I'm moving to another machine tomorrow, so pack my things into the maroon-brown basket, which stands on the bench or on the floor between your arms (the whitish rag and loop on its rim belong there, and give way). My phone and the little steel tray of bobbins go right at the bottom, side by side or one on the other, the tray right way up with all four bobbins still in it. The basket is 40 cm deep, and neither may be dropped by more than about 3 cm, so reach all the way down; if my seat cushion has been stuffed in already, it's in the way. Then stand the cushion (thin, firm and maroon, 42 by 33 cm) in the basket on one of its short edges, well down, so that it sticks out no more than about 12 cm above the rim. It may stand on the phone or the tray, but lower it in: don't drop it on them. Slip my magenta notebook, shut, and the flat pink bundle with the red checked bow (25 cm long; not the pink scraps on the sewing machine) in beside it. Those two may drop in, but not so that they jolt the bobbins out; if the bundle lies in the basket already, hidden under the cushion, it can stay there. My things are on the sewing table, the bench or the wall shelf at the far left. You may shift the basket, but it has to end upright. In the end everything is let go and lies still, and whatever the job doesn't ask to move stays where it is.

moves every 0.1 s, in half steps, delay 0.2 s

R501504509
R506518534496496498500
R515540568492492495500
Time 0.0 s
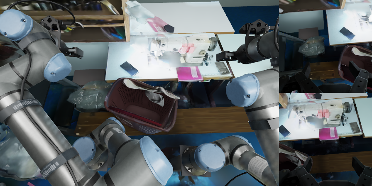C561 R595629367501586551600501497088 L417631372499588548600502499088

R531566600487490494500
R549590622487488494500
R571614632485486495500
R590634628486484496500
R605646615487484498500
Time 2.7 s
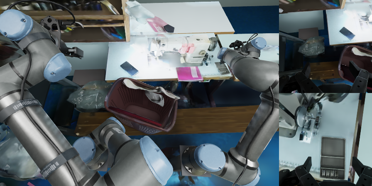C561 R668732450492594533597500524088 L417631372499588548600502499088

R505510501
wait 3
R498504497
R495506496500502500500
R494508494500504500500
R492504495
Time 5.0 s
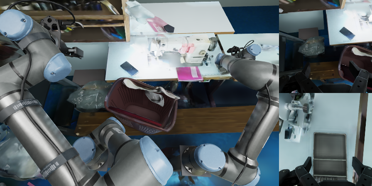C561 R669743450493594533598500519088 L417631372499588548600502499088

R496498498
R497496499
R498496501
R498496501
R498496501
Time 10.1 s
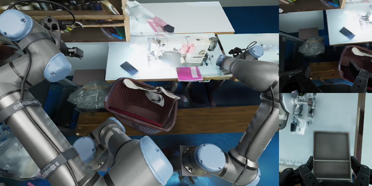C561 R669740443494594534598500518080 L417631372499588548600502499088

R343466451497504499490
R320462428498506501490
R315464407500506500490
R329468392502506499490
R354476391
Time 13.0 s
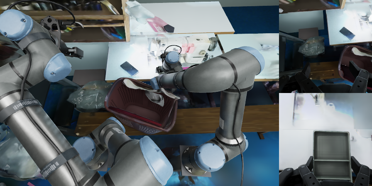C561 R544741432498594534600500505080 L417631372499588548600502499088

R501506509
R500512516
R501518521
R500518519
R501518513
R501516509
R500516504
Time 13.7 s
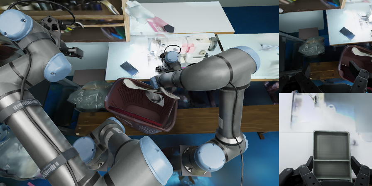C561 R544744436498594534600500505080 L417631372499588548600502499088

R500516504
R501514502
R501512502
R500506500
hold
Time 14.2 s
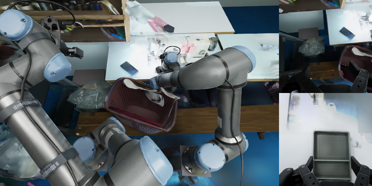C561 R544747437498594534600500505080 L417631372499588548600502499088

R501502497499500498514
R501502497499500498508
R501502497499500498508
hold
hold
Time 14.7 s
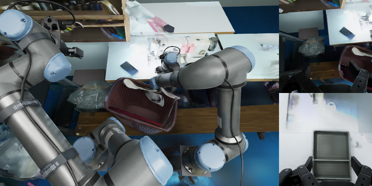C561 R544747437499594534600500505086 L417631372499588548600502499088

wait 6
R500488500
R500476500
R500466500
R499466498
R500466493
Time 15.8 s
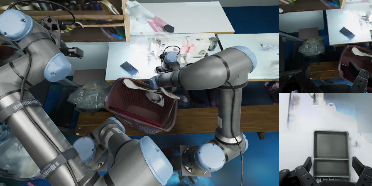C561 R544746436499594534600499505088 L417631372499588548600502499088

R500468488
R499478491
R498490497
R500496500
hold
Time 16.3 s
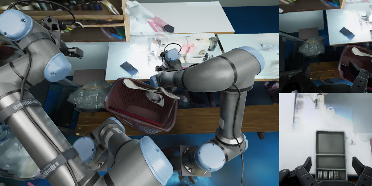C561 R544739435499594534600499505088 L417631372499588548600502499088

hold
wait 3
R482486492500496500500
R436452466501486497500
R372406425501470495500
R328366379504454491500
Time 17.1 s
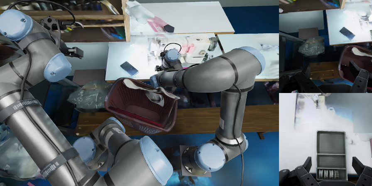C561 R542737434498594534600499507088 L417631372499588548600502499088

R315346340506444490500
R328346311506440490500
R358360303506442490500
R394384314507448491500
R431412348506458494500
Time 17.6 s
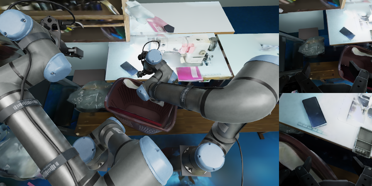C561 R509710406493593535592492539088 L417631372499588548600502499088

R463448401504474495500
R486478457501488497500
R497496490
hold
hold
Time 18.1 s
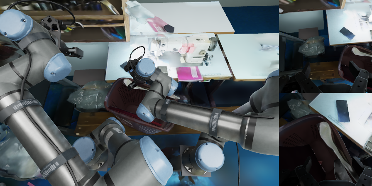C561 R493692376487593535576486564088 L417631372499588548600502499088

hold
R489508478502494499500
R471526420505476497500
R457550344508454493500
R459566297509438492500
R478572294511434491500
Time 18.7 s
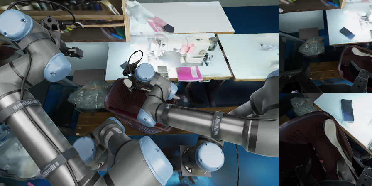C561 R491694371486593535573485567088 L417631372499588548600502499088

R498566327510440494500
R507546387508458498500
R504522449504480500500
R502506487
hold
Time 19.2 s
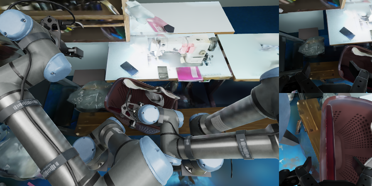C561 R487708330475591533534476591088 L417631372499588548600502499088

hold
hold
R502512503498500501487
R503522510497500499487
R505530513497500499475
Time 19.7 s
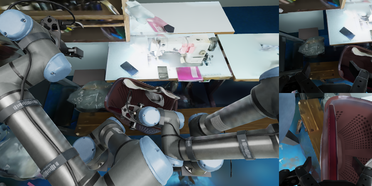C561 R487709329474591534533476591087 L417631372499588548600502499088

R505528513499500498487
R505520509500500500487
R504518507500500500489
R503518505498500501489
R501518506500500500490
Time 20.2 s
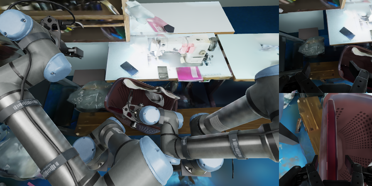C561 R488714331474591533533476592062 L417631372499588548600502499088

R501516506500500500493
R502514503500500500493
R501510502500500500460
R501506502500500500460
R501502502500500500460
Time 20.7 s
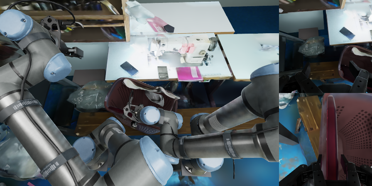C561 R488717332474591532533477592043 L417631372499588548600502499088

R502502499500500500475
R502502499500500500480
R503502501500500500482
R501500502500500500483
R500500500499500498484
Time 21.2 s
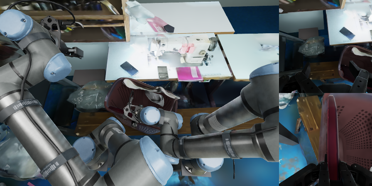C561 R488718332474591532533477592017 L417631372499588548600502499088

R500500500499500498484
hold
hold
hold
hold
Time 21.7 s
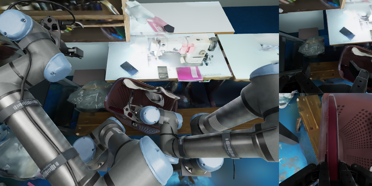C561 R488718332474591532533477592016 L417631372499588548600502499088

R503492501
R504482500
R506474499
R503472501
R504472500
R503472501
R502480499
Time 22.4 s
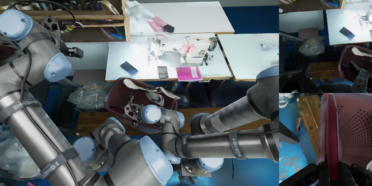C561 R490714332475591532533477592016 L417631372499588548600502499088

R498490501
R498496501
R498496501
R497496499
R497496499
R497496499
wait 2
R497494502
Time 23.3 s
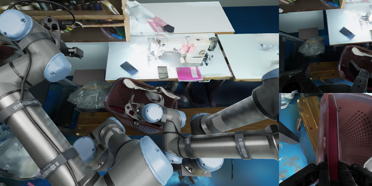C561 R490711332474591532533477592016 L417631372499588548600502499088

R492478510498502501490
R484454521495502499490
R479428536492502498490
R479400547489502497490
R488374558487502501490
R499350566485502502490
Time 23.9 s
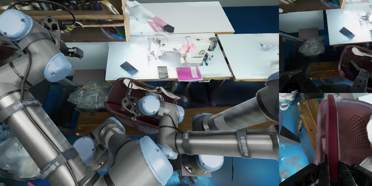C561 R487702337475593529533480592016 L417631372499588548600502499088

R517330569486502504490
R536314569486504504490
R558302563485504506490
R575298553486502508490
R589300536488502512490
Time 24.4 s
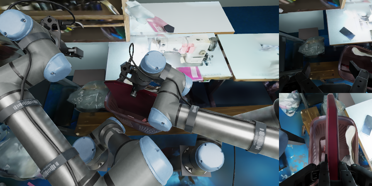C561 R490665351474595519536491593016 L417631372499588548600502499088

R597310522490502511490
R599326506491502512490
R594350493493500511490
R581376484494502510490
R563410484497502506490
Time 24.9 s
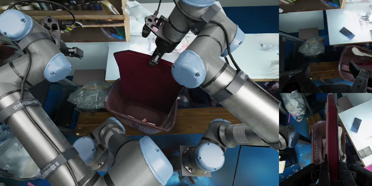C561 R508625358468594511537502593016 L417631372499588548600502499088

R538444489
R518478494
R503494498
hold
hold
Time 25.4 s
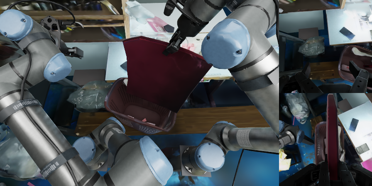C561 R521605355463592510538505592016 L417631372499588548600502499088

hold
R509500507498502501490
R537500523498512501490
R575500544500524500490
R617500561500538500490
R653500565500548500490
R680500561500554500490
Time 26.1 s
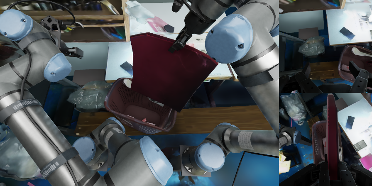C561 R530605360464592513547506588016 L417631372499588548600502499088

R696500549500558500490
R705500532502560499490
R700500512500558500490
R684500496500552500490
R658500483500544500490
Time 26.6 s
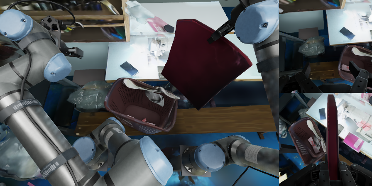C561 R568605371472592526577506563016 L417631372499588548600502499088

R621500480500534500490
R574500484500522500490
R533500492500510500490
R506500499
hold
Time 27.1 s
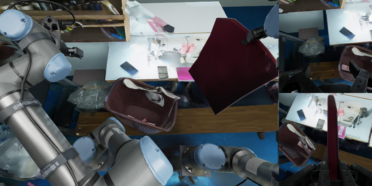C561 R601605369482592534594506535016 L417631372499588548600502499088

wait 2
L499502503
L494506513499496498500
L489514528495494496500
L483524545492490495500
L480530561491486493500
L480540577490482494500
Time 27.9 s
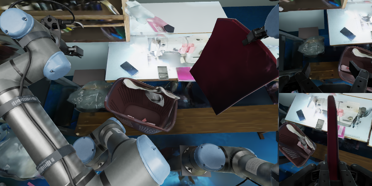C561 R602605368482592534594506534016 L416632374499588547600501501088

L483552594489480493500
L491566607487478494500
L500582618487476494500
L515596628488474495500
L528610634490472499500
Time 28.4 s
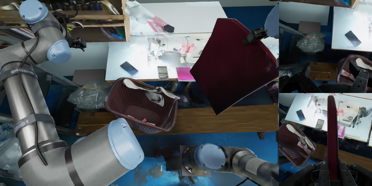C561 R602605368482592534594506534016 L412642393497592539599496515088

L546624637491470501500
L564636632492470502500
L582648626495470503500
L596656615498470504500
L608662604500470504500
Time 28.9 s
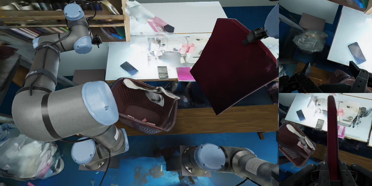C561 R602605368482592534594506534016 L422672426490595530592498539088

L615664588501472506500
L618662570503474505500
L617656552504476507500
L612646536506478506500
L602632523508482505500
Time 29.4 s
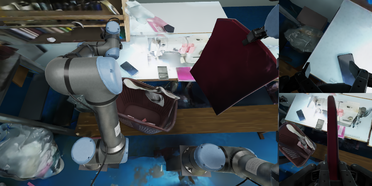C561 R602605368482592534594506534016 L444705446480594527582501557088

L589616513508486505500
L572594504506488503500
L554570501504490502500
L532542500503494501500
L514518501
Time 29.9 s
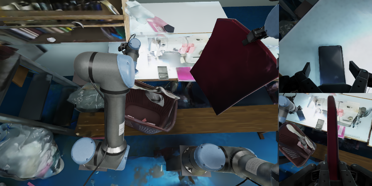C561 R602605368482592534594506534016 L468736451472592528572501569088

L503504501
hold
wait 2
L497510499
L496520500
L495526499
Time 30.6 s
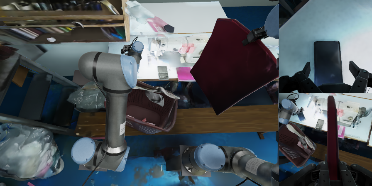C561 R602605368482592534594506534016 L470739451471591529571500570088

L496526498
L498524497
L499524498
L499522498
L499522498
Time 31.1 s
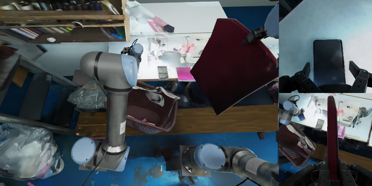C561 R602605368482592534594506534016 L470744451471591529571500570088

L499516498
L499514498
L499506498500500500460
L499504498500500500460
L499502498500500500460
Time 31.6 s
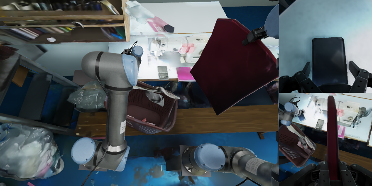C561 R602605368482592534594506534016 L470748451471591529571500570088

L500500500500500500460
L500500500500500500460
L500500500500500500460
hold
L507482489499498498490
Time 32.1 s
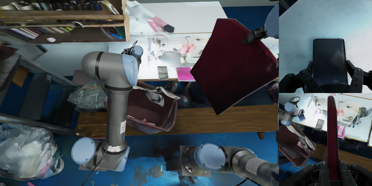C561 R602605368482592534594506534016 L470747451471591530571500570076

L527436459498494497490
L547380419495488496490
L556346390498484497490
L548356385496484498490
L531398412499488498490
L514452457
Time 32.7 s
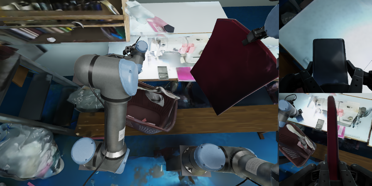C561 R602605368482592534594506534016 L476730439471592525566500575076

L503486489
hold
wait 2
L506492483499498498490
L519474433499492498490
L532454362496484498490
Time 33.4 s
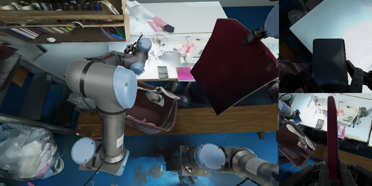C561 R602605368482592534594506534016 L480718428471593523562500578076

L536442298495476499490
L525442255493472500490
L508450235494470501490
L489464237496470505490
L474480264499472505490
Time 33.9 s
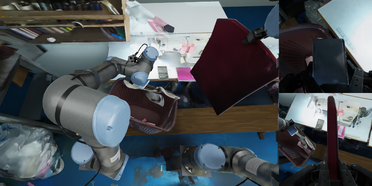C561 R602605368482592534594506534016 L486709395469594516551503586076

L468494312500478507490
L474500381500486504490
L487502447501494502490
L497500488
hold
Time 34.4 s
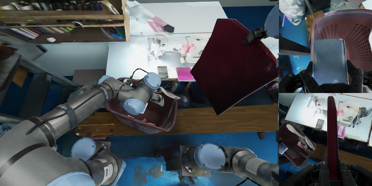C561 R602605368482592534594506534016 L481704346463592507533506594076

hold
hold
L505508504500498500490
L515532517502492499490
L527568533506482499490
L536604546509474499490
